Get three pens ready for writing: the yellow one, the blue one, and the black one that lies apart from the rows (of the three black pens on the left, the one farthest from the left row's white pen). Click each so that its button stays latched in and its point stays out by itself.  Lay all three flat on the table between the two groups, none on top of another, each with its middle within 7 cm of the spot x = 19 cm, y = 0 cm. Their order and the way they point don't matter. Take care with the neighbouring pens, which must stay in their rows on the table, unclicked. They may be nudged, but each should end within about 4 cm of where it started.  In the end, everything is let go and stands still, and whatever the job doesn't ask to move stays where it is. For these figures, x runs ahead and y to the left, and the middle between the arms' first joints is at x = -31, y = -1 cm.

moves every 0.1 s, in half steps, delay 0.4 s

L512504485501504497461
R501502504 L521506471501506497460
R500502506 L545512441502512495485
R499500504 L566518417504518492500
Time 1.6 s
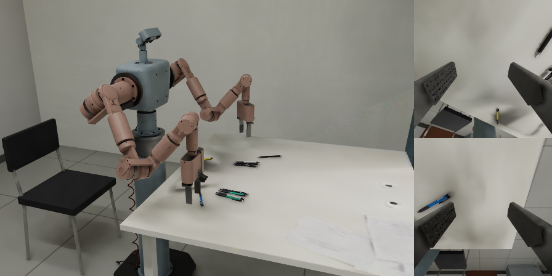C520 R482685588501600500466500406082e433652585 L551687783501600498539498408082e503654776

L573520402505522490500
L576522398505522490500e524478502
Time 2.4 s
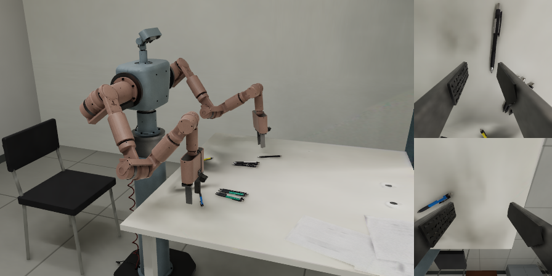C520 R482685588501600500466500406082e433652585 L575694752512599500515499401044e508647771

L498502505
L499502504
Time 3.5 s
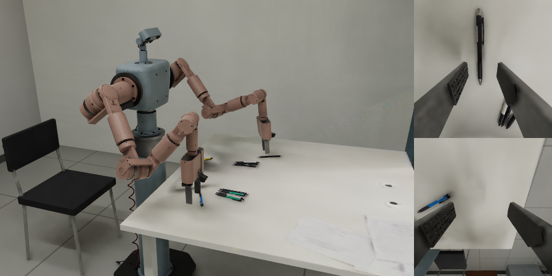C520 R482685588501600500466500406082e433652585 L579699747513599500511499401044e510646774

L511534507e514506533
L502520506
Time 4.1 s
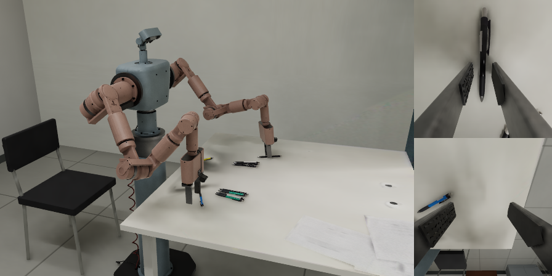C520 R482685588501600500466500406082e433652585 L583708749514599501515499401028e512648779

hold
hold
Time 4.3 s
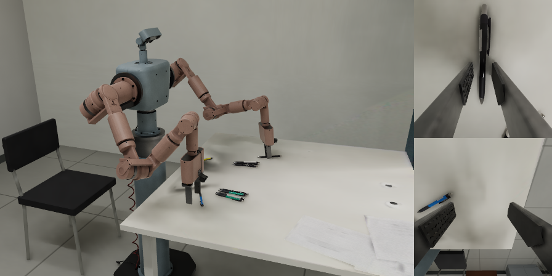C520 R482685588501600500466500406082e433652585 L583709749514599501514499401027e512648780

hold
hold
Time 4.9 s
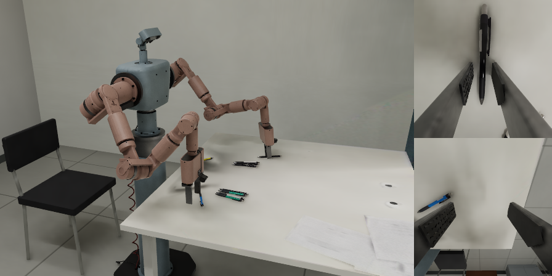C520 R482685588501600500466500406082e433652585 L583709749514599501515499401027e514648782

L501496504500500500493
L500498500500500500493
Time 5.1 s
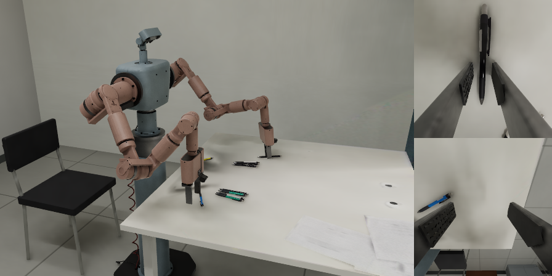C520 R482685588501600500466500406082e433652585 L583709749514599501515499401008e514648782

L499480498496498506493
L501462496493494511493
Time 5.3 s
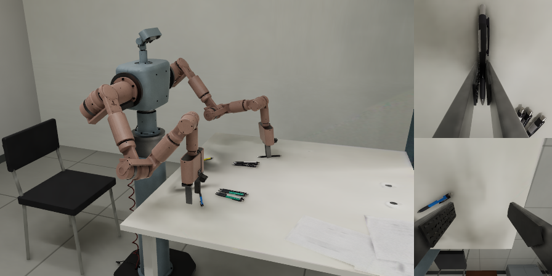C520 R482685588501600500466500406082e433652585 L583709750514599502516499401008e514648782

L479436476484486525493
L453420453474480539493
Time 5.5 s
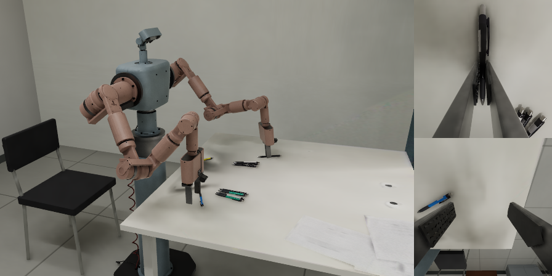C520 R482685588501600500466500406082e433652585 L583709750514599502515499401008e514648782

L428428430466476548493e538428493
L407446419464474553493e522452496
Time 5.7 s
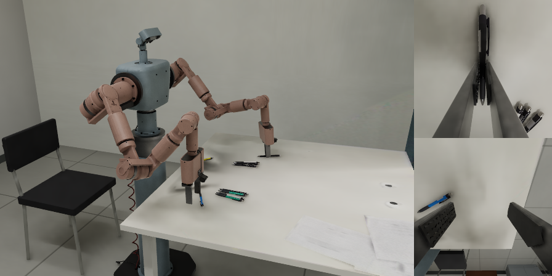C520 R482685588501600500466500406082e433652585 L582707749511599500516498401008e515646781

L401456419463474558493
L403456418462472558493
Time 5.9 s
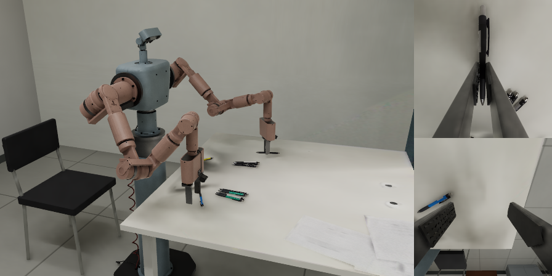C520 R482685588501600500466500406082e433652585 L577698746495600491526493404008e520638780

L406460421462472558493
L408468427462472558493
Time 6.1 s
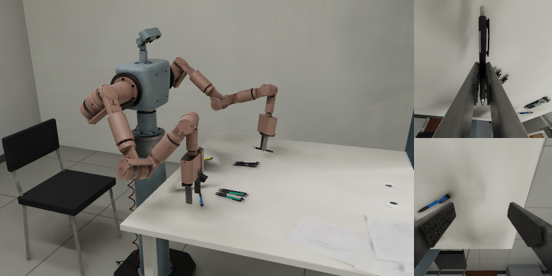C520 R482685588501600500466500406082e433652585 L570694739482596480534487407008e522633779

L410474433460472559493
L409480435460472561493
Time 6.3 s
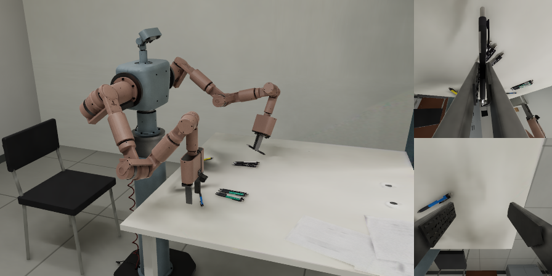C520 R482685588501600500466500406082e433652585 L559690730464587465547484413008e522631779

L413494442463472558493
L417506447465474555493e422588496
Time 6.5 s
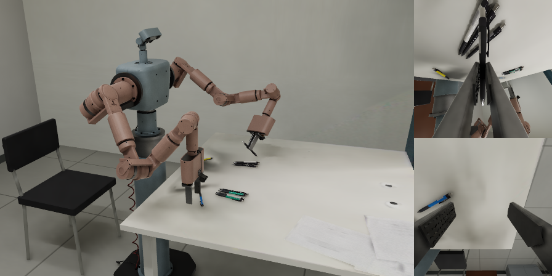C520 R482685588501600500466500406082e433652585 L549686723452571449560484421008e521633778

L451526469480484533493e455558512
L482542492493496509493
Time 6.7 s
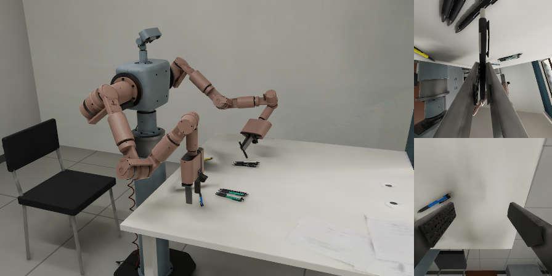C520 R482685588501600500466500406082e433652585 L537682714443545431573490433008e515641777

L498524501
L501506504
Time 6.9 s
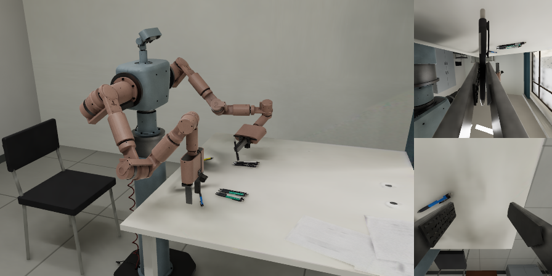C520 R482685588501600500466500406082e433652585 L528682708443524421581497441008e508649777

hold
hold
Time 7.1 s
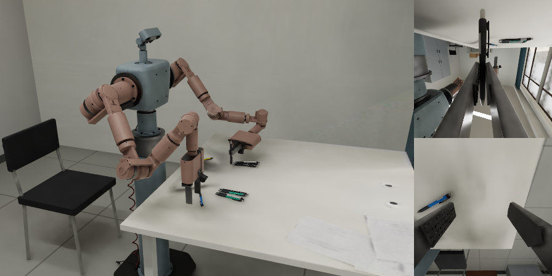C520 R482685588501600500466500406082e433652585 L526686706444519419582499443008e505653778

hold
L502506499
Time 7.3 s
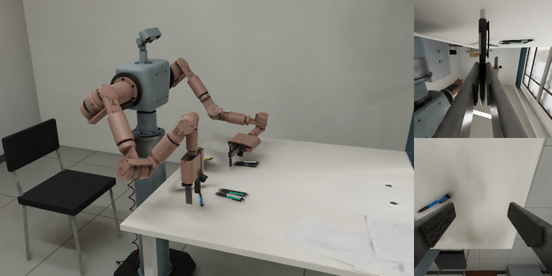C520 R482685588501600500466500406082e433652585 L525688706443518419582499442008e506653779

L500514500
L501514502
L501512502
L501512502
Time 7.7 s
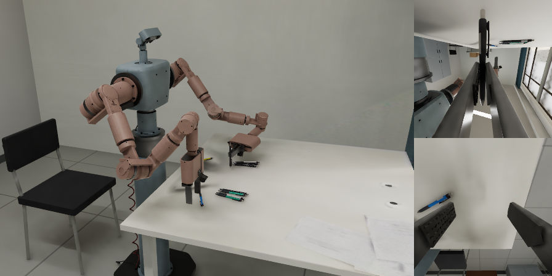C520 R482685588501600500466500406082e433652585 L525688706444518419582499442008e506653779

L501512502
L503510501
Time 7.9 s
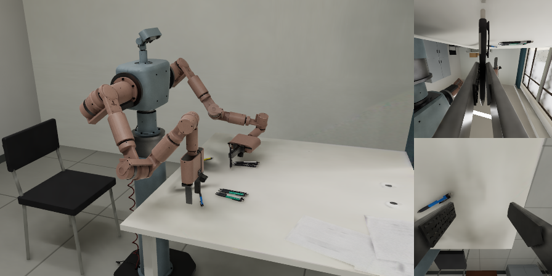C520 R482685588501600500466500406082e433652585 L526689706444518419582499443008e506653780

L500508500
L500508500
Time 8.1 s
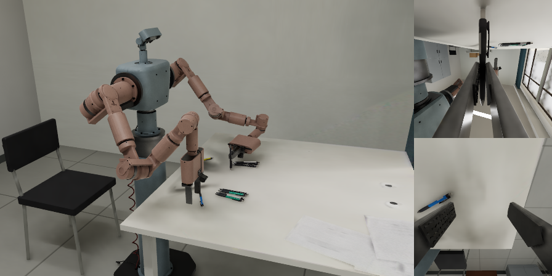C520 R482685588501600500466500406082e433652585 L526691706444518419582499443008e507652780

L500506500
L501506502
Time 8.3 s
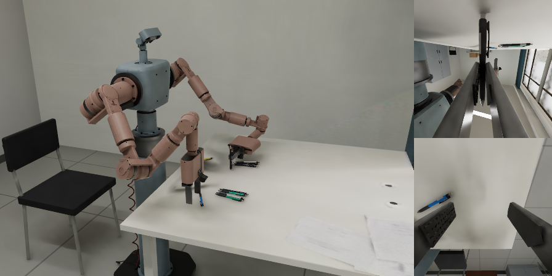C520 R482685588501600500466500406082e433652585 L526692706444518419582499443008e508652781

L501508502e502506512
L503506501e500506511
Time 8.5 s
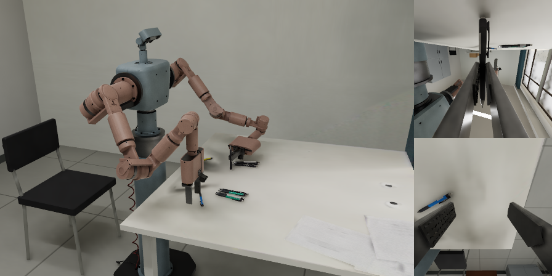C520 R482685588501600500466500406082e433652585 L526692706444518419582499443008e508652782

L501504502
L500490500
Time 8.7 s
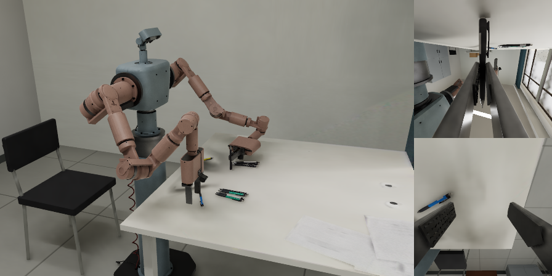C520 R482685588501600500466500406082e433652585 L526692706444517419582499443008e509652782

L498480501
L497472499
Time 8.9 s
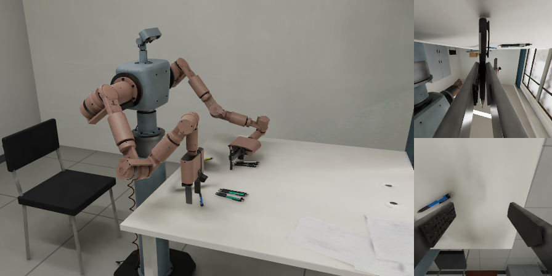C520 R482685588501600500466500406082e433652585 L526692706444517419582499443008e509652783

L497470499
L497484499
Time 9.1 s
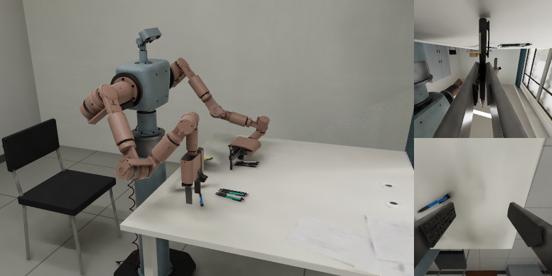C520 R482685588501600500466500406082e433652585 L526692706444517419582499443008e509652783

L499496498
hold
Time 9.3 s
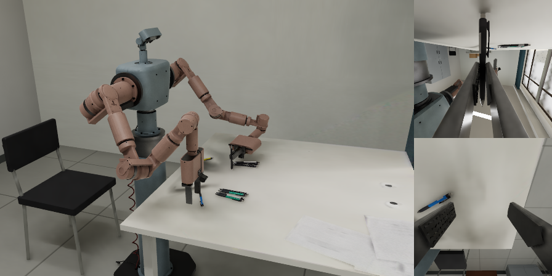C520 R482685588501600500466500406082e433652585 L527691707444519419582499443008e508653782

hold
L498484501
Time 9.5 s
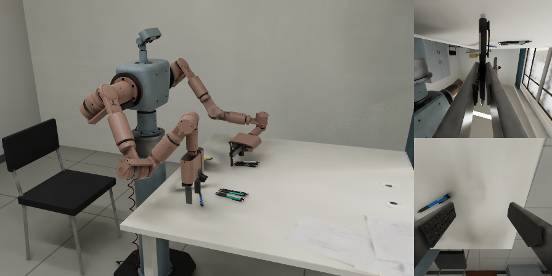C520 R482685588501600500466500406082e433652585 L527688707444519419582499443008e506654781

L499468498501502497493
L496472484506516476493
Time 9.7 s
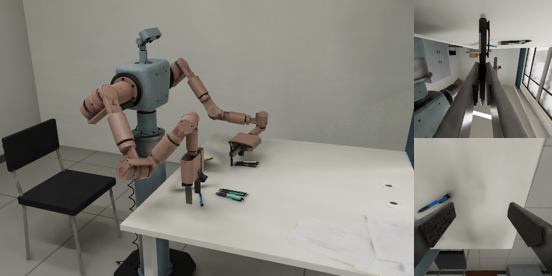C520 R482685588501600500466500406082e433652585 L527688707444519419582499443008e506654781

L494482472512528455493
L497494467515534446493
L497508467517536441493
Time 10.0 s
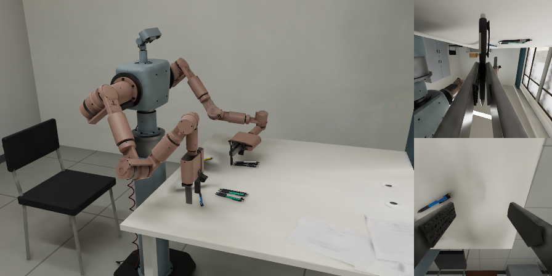C520 R482685588501600500466500406082e433652585 L526686707444519419582499443008e506653779

L498516471517538441493e513474476
L499520473517538441493e511480483
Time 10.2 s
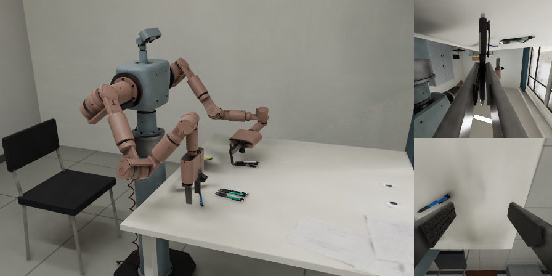C520 R482685588501600500466500406082e433652585 L526683705441528424577492437008e506651777

L503528480519538440493
L508530482519538440493
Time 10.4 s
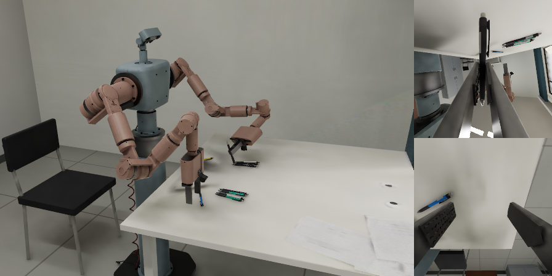C520 R482685588501600500466500406082e433652585 L525684702439544434565481427008e508647772

L511530483518538443493
L514532486515538441493e500500494
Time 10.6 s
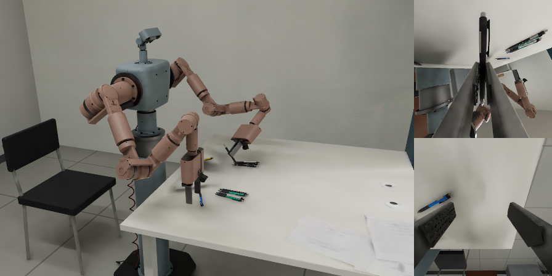C520 R482685588501600500466500406082e433652585 L525685699443562446549473417008e509644769

L521534488515538441493e504506505
L524538491517540441493
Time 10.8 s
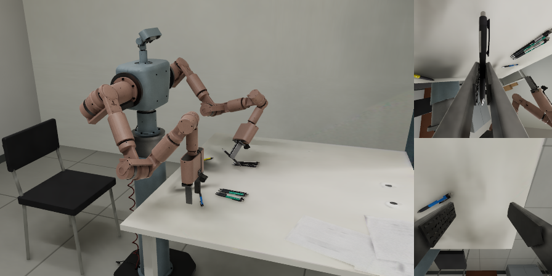C520 R482685588501600500466500406082e433652585 L527689697455580461526470408008e508642766

L532540495518536443493
L534542494518534443493
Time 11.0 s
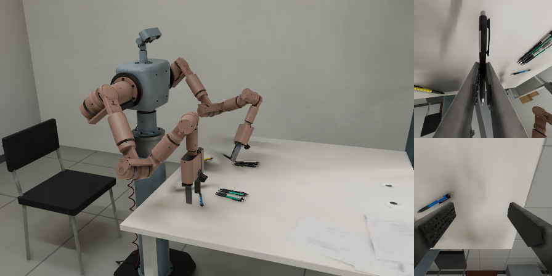C520 R482685588501600500466500406082e433652585 L527691695465588469510471405008e507642764

L520548497511522466493e511510519
L506554500504510488493e518506526
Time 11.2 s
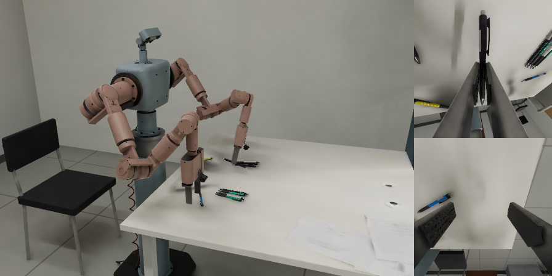C520 R482685588501600500466500406082e433652585 L530695693481596478491476403008e507642764

L509538507502502495493
L503520503
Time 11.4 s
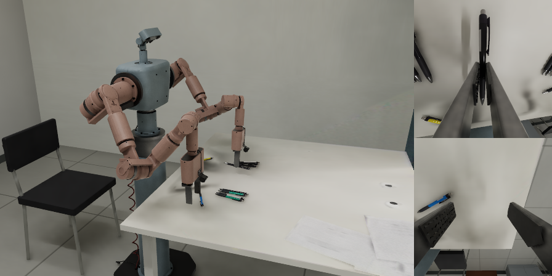C520 R482685588501600500466500406082e433652585 L534699693500599486474486404008e506644763

L501508502
hold
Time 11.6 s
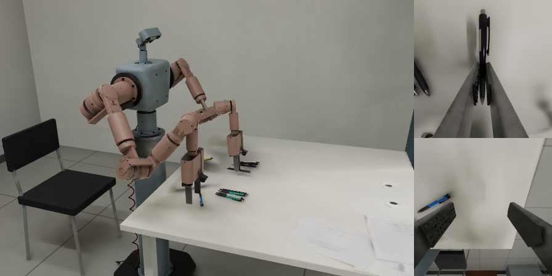C520 R482685588501600500466500406082e433652585 L535704691509599487466491406008e506645764

hold
hold
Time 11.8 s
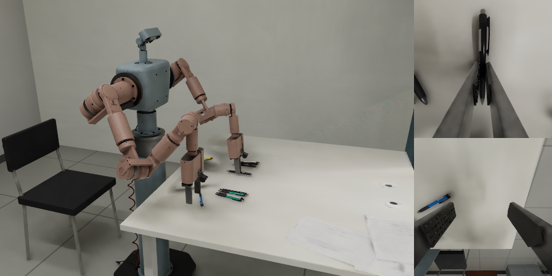C520 R482685588501600500466500406082e433652585 L535707692510599488466492406008e507646766

hold
R504504511499510498460 L500498500500500500535
